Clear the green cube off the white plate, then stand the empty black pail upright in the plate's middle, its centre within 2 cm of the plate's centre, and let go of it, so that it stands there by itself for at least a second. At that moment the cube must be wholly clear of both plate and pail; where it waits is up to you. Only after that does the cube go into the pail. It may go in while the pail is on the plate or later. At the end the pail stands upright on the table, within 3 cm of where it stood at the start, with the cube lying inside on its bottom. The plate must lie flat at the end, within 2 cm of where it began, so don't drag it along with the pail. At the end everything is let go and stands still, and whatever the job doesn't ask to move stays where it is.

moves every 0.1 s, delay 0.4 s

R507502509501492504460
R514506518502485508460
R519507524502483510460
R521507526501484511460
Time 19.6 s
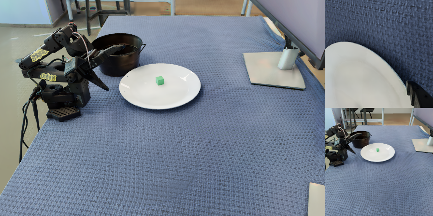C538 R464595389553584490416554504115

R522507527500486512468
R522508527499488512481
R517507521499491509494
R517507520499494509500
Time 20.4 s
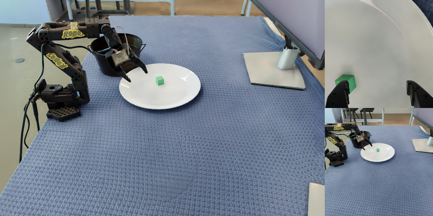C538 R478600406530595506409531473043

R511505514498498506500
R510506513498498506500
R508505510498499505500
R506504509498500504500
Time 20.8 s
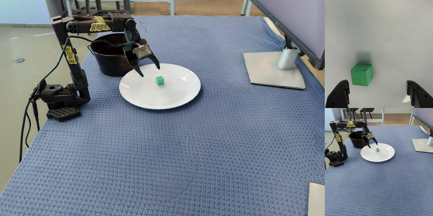C538 R485601414521598506408522467043

R504504507498500504500
R504503506499499503500
R504503506499499503500
R504503506499499503500
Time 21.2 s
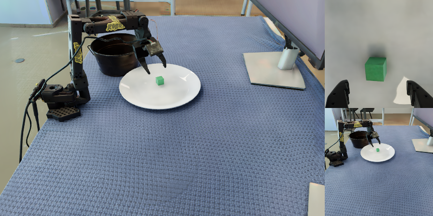C538 R489602419514599504408514464043

R504503506499500503500
R502503504
R500503502
R499502500
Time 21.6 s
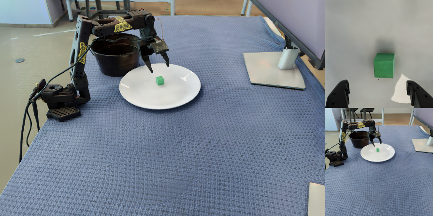C538 R491603422510599502408510463043

hold
R499502500
R499502500
hold
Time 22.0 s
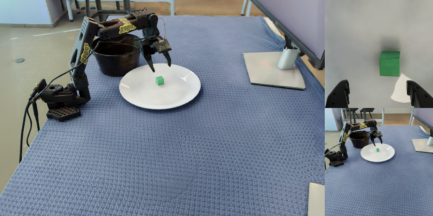C538 R492603423509600501408509463043

R500510499
R501516498
R501517498
R502514497
R501512497
R501509498500501500500
R501508498
R501508498
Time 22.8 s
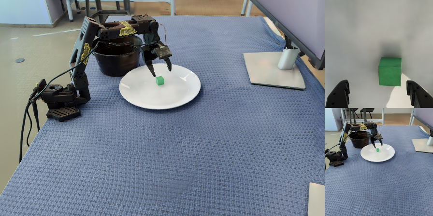C538 R493608423509600502408509463043

R501509497
R501508497
R501505498
R501502498
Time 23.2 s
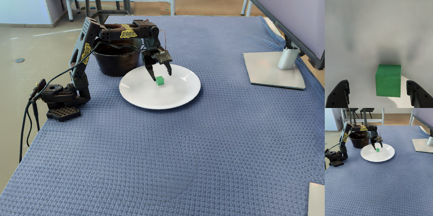C538 R493612423509600501408508463043

R501501498
R502501498
R502501498
R502501498
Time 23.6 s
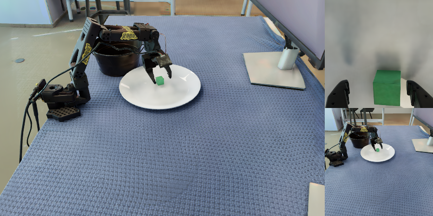C538 R493614423508600501408508463043

hold
hold
hold
R500500500500500500460
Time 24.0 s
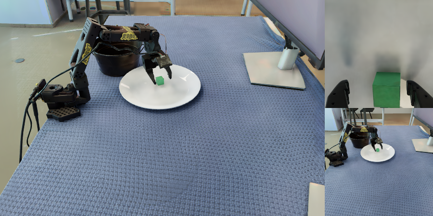C538 R493614423508600501407508463043

R500500500500500500460
R500500500500500500469
R500500500500500500482
R500500500500500500482
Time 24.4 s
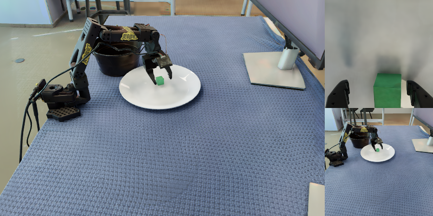C538 R493614422509600501407509463037

R500500500500500500482
hold
hold
hold
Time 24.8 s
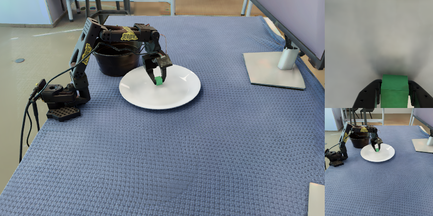C538 R493614422509600501407509463019

hold
R497482494500501500490
R495465488
R492467480499498500490
R489479474499494500490
R486490469498492501490
R485496467498491501490
R487498470499492501490
R488498471499493500490
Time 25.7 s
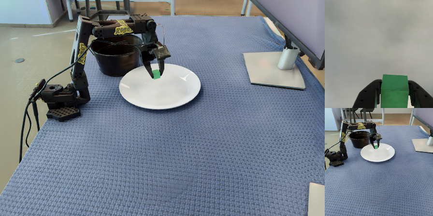C538 R491605416508600501408508461019

R487499469499494500490
R486499467499495500490
R486499467499496499490
R487499468499497500490
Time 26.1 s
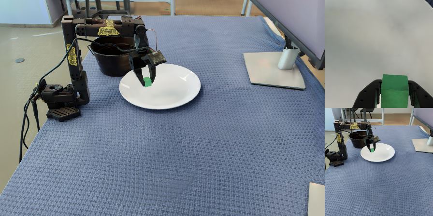C538 R485603403505600498414504449019

R488499470499498500490
R489506474499498500490
R491511479
R493509486
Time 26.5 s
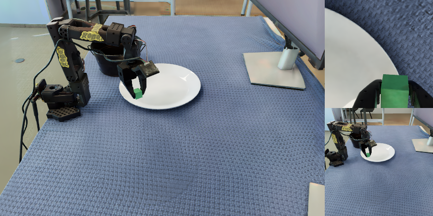C538 R480603389505600497418502442018

R497510494500499501490
R499512498
R498513499
R498510499
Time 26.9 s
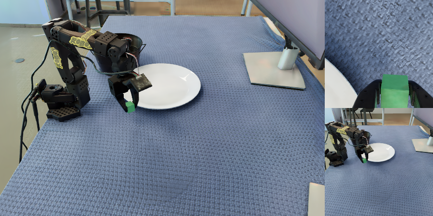C538 R476606379505600496420502440018

R499508500
R499508500
R499508500
R499507500
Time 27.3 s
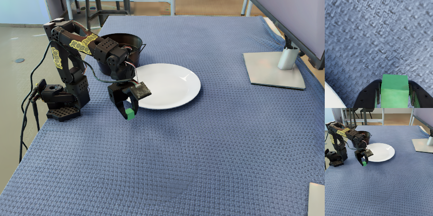C538 R476610377506600495420502440018

R499506500
R499503500
hold
hold
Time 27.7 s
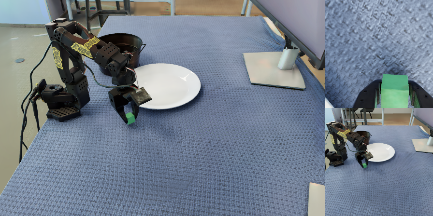C538 R476613377506600495420502440018

hold
R499500500500500500524
R500500500500500500524
R500500500500500500520
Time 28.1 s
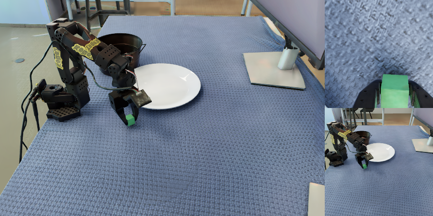C538 R476614377505600496420502440018

R500500500500500500506
hold
hold
hold
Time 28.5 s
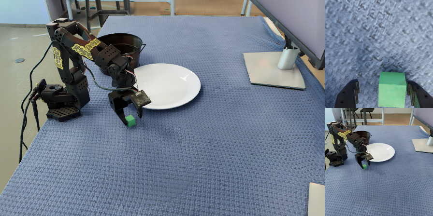C538 R475615377505600496420501440038

R498480500500501499500
R495462501500503499500
R494462510499502497500
R491470520499501496500
R489480528500498497500
R487486531500495497500
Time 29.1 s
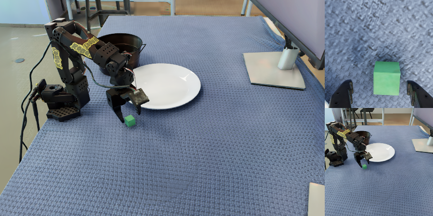C538 R473611378502600497420500440041

R485490532501493498500
R486490532501491496500
R485490533502488494500
R489493523502490495500
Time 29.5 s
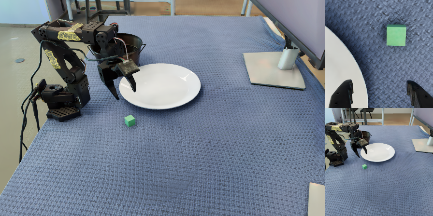C538 R471599384509600495419504442041

R491494518503491493500
R491494519505490489500
R489493522507488488500
R488493524508487491500
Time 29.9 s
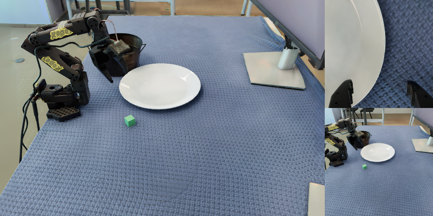C538 R465595398517599500429512431041

R486492528507485497500
R484493531505484503500
R490496519502490503500
R490498518498492507500
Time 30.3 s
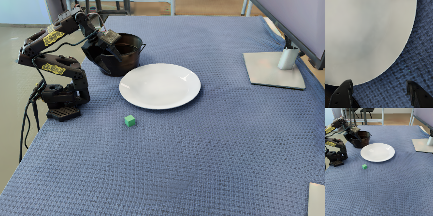C538 R462592407531594511443528423041

R488499524496492510500
R490500520495493508500
R492501516497496505500
R492501515499497504500
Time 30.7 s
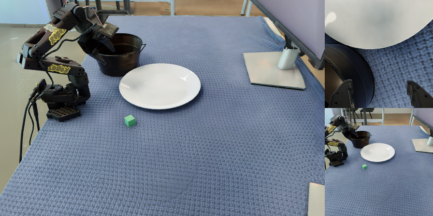C538 R457590417526594522456532416041

R494502514499497503500
R495501512
R496501509499499502500
R496500508
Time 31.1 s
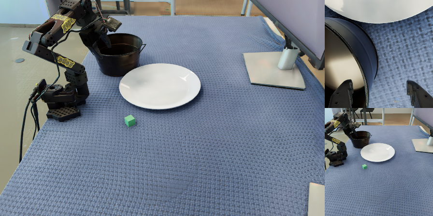C538 R453590424514597518460523411041

R496500508500499501500
R496501508
R497501508500499501500
R498500506
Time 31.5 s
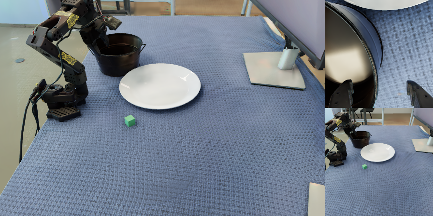C538 R451591428511598517461520410041

R499499503
R499499502
R499499502
R499499502
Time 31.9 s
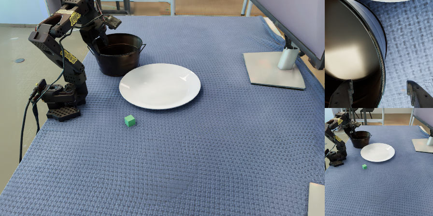C538 R450592431509598516462518409041

R499499501
hold
hold
R501508504
R502515508
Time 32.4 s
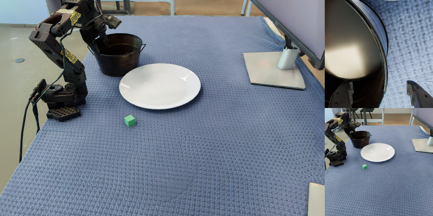C538 R450592431509598516462518409041

R502518506
R501516503
R501513502
R501511501
R500509501
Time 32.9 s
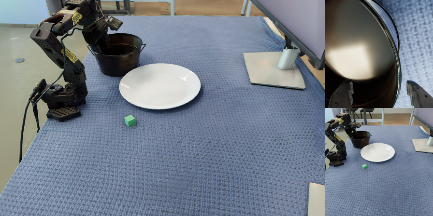C538 R451594435510597520463522410041

R500509501498499501500
R500509501
R501508501
R500506500
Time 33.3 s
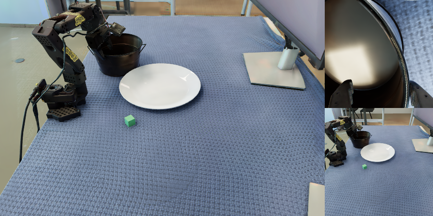C538 R451598436510598519463522410041

R500504499
R499503499
R499502499
R500502498
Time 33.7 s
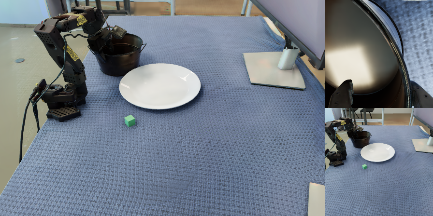C538 R452601437510598519463521410041

R500502499
R499502499
R500501498
hold
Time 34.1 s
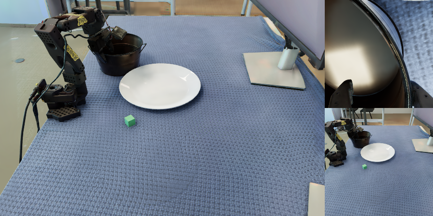C538 R452601437510598518463521410041

hold
hold
hold
R500500500500500500460
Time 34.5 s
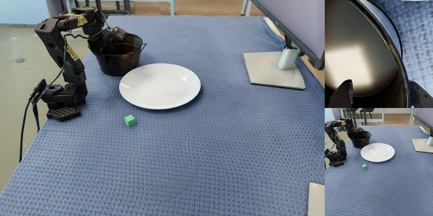C538 R452602437509598518463520409041

R500500500500500500460
R500500500500500500472
R500500500500500500491
hold
hold
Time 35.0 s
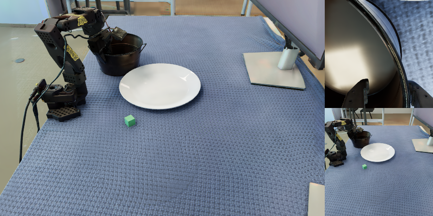C538 R452602437509598518463520409019

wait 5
R501480500502501499498
R503460499504502498498
R510462495506507497498
R519470494510512495498
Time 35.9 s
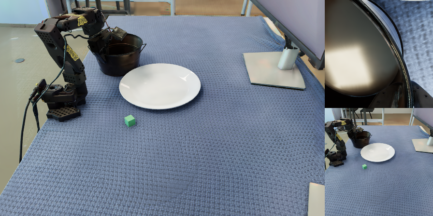C538 R452602437509598518463520409003

R523484486506517496498
R523491483505519497498
R524492481504520496498
R523494480503519497498
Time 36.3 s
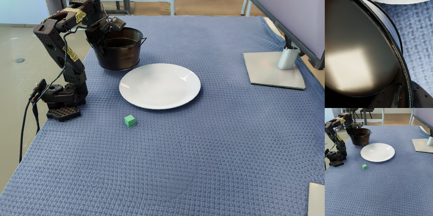C538 R453593434509599514457517411003

R522495481503519497498
R522495480503519496498
R523494479503520496498
R524494480503520496498
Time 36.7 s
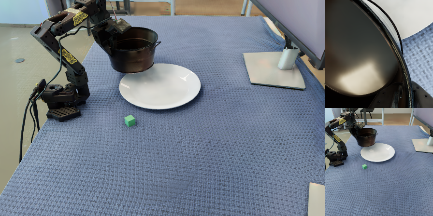C538 R462591426514598513436519426003

R524499482502517496498
R523503485502514495498
R516501491502510496498
R509505496501504498498
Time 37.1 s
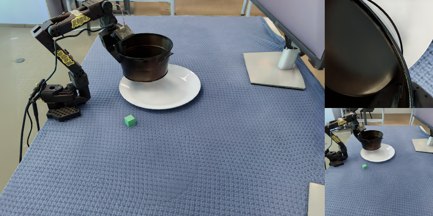C538 R469592416517598508417518447003

R507509499
R506509499501502498498
R506505500
R506503500501501497498
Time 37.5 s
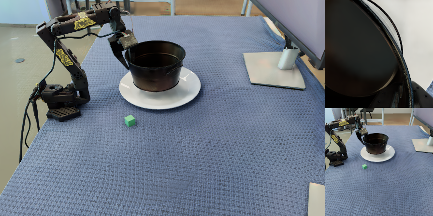C538 R476594411518598505410519461003

R506503500
R506503501501501497498
R506502501
R506503500501501498498
